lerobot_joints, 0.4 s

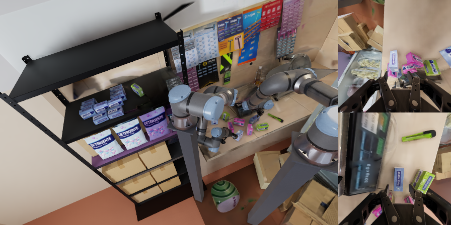R joints -61 -196 -48 -27 90 64, 667 -88 110, 0 0 -100, -58 -81 0, 64. L joints -95 -214 -86 72 72 -161, 374 54 139, 60 -37 -71, 52 85 0, 64. Camera -548 -9 1428, 56 41 -72, 42 -89 -19
{"right_j1.pos": -61.1, "right_j2.pos": -195.6, "right_j3.pos": -47.6, "right_j4.pos": -26.7, "right_j5.pos": 89.9, "right_j6.pos": 64.2, "right_grip.pos": 73, "left_j1.pos": -95.2, "left_j2.pos": -214.5, "left_j3.pos": -86.2, "left_j4.pos": 72.4, "left_j5.pos": 71.8, "left_j6.pos": -161.1, "left_grip.pos": 73}

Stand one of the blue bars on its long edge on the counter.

{"right_j1.pos": -61.0, "right_j2.pos": -198.1, "right_j3.pos": -43.3, "right_j4.pos": -28.5, "right_j5.pos": 90.0, "right_j6.pos": 64.6, "right_grip.pos": 73, "left_j1.pos": -95.7, "left_j2.pos": -215.0, "left_j3.pos": -85.4, "left_j4.pos": 72.5, "left_j5.pos": 72.5, "left_j6.pos": -161.9, "left_grip.pos": 73}
